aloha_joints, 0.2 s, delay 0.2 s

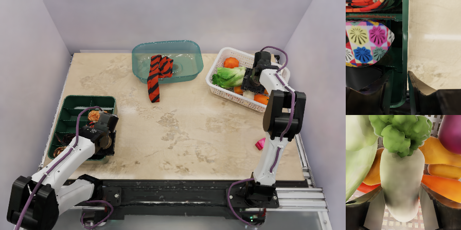R joints -5 122 94 -34 6 11, 484 -360 62, 44 -15 -89, -31 -95 1, 50. L joints -19 61 34 -47 -15 -15, 172 282 67, 33 16 -93, -2 -98 -18, 24. Camera -154 6 977, 48 0 -88, 1 -100 0
[-0.338, 1.063, 0.587, -0.813, -0.270, -0.253, 0.28, -0.093, 2.127, 1.640, -0.596, 0.108, 0.186, 0.59]

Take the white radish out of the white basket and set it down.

[-0.336, 1.045, 0.631, -0.858, -0.208, -0.258, 0.29, -0.093, 2.113, 1.679, -0.638, 0.107, 0.186, 0.43]
